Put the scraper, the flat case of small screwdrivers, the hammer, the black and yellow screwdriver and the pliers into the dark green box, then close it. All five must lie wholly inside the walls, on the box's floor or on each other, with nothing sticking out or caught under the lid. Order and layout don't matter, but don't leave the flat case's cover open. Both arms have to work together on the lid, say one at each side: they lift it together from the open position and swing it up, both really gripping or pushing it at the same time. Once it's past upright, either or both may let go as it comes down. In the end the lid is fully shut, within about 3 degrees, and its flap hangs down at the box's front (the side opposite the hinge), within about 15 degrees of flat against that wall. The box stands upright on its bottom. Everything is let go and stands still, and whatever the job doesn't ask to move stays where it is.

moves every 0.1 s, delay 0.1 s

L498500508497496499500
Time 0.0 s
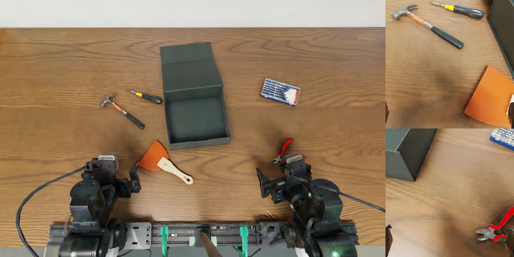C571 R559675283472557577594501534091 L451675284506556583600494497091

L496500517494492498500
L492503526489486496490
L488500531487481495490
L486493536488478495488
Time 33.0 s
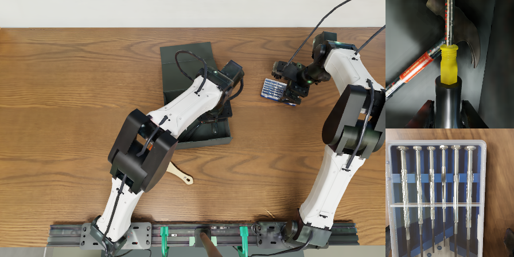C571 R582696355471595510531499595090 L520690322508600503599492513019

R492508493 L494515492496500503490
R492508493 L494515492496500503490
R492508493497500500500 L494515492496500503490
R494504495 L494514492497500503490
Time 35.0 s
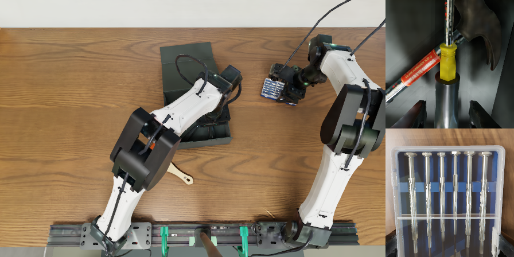C571 R580698352470595506531503595069 L518694319505600498599496514031

R461447497505514499490 L505433509504500497500
R454443497507516499490 L495443506506495498500
R457444500508517500490 L485456504509491498500
R465453499507518500490 L474467498509487500500
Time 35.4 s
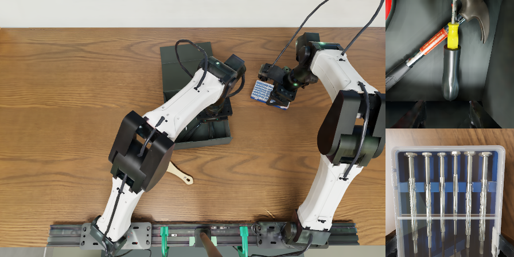C571 R567689346472596505538506592069 L517682318503600496599497515031

R478466500505515500490 L476474497507489501500
R479468500505515500490 L471479499508486502507
R474466499506515500490 L464483499508484503507
R466462497506515500490 L456484496508482504500
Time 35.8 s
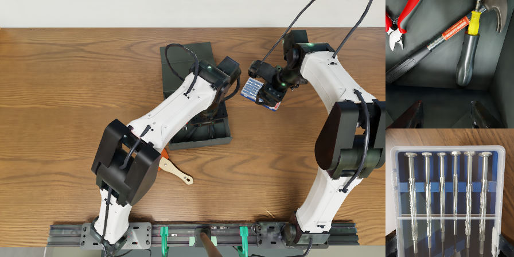C571 R558683343475596508551506586069 L511678314502600499597498523036

R473464501507512501490 L465483501509485503500
R473467501507513501490 L465482500509484503500
R470471498506514501490 L462484498509483503500
R466470496506516501490 L456485495509482504500
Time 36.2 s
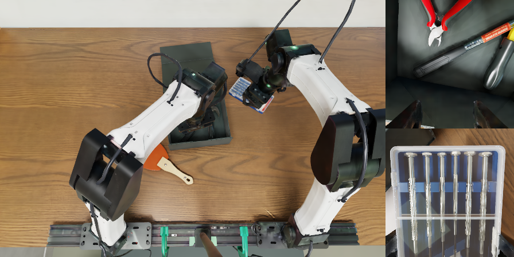C571 R547679339477597511560505580069 L501677311498600503594501535038

R471470499507513502490 L465485500509485503500
R468472499507513503490 L465485499509485503508
R460474496507513504490 L462487498509484504508
R451475493507513505490 L455487494508481505500
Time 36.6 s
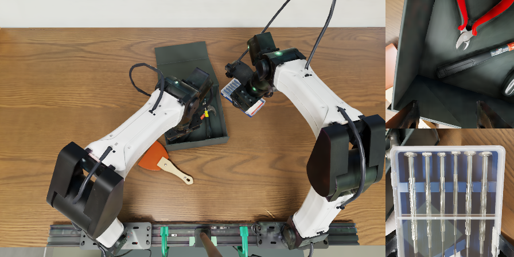C571 R539677336483597515570501572069 L492676308494600506588503547043

R466476496506512504490 L465486499508485504500
R472478499506514503490 L465487499509485504500
R471480500507516502490 L462488496509484504500
R464481498507517502490 L455488493509482505500
